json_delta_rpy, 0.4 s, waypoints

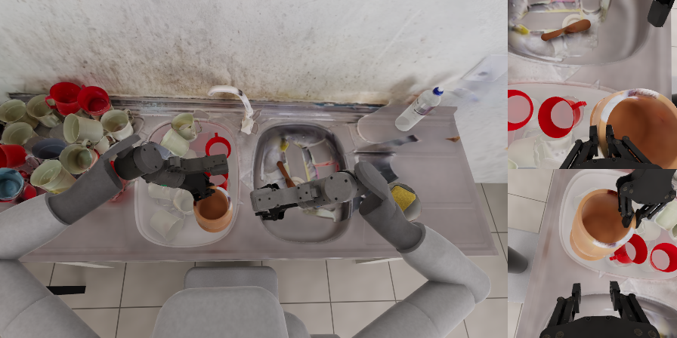R 324 -67 328, 5 62 -78, 96 20 22, 36. L 384 60 274, 6 -53 -84, -99 -16 3, 10. Camera 135 2 1046, 37 -7 -93, -1 -100 8

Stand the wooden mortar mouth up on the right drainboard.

{"right": {"position": {"x": -15.3, "y": 33.9, "z": 5.1}, "rotation": {"roll": 1.7, "pitch": 8.2, "yaw": 0.8}, "grip": 0.49}, "left": {"position": {"x": 5.3, "y": -33.8, "z": 4.5}, "rotation": {"roll": -0.7, "pitch": -0.1, "yaw": -5.5}, "grip": 0.00}}
